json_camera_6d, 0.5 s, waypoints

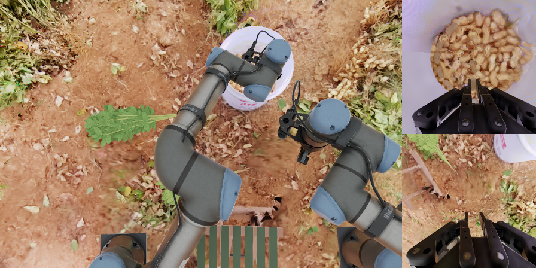R 319 44 957, 14 27 95, 44 -88 19, 26. L 231 -208 1254, -2 14 99, 42 -90 14, 13. Camera 1304, 1 -14 -99
{"right": {"position": [0.319, 0.044, 0.957], "rotation": [-0.887, -0.393, 0.241, 0.440, -0.878, 0.187], "gripper": 0.026}, "left": {"position": [0.231, -0.208, 1.254], "rotation": [-0.909, -0.415, 0.039, 0.416, -0.899, 0.138], "gripper": 0.013}}

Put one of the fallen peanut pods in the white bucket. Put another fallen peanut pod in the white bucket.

{"right": {"position": [0.319, 0.044, 0.957], "rotation": [-0.887, -0.393, 0.244, 0.440, -0.878, 0.187], "gripper": 0.026}, "left": {"position": [0.232, -0.213, 1.222], "rotation": [-0.909, -0.416, 0.029, 0.416, -0.900, 0.132], "gripper": 0.026}}
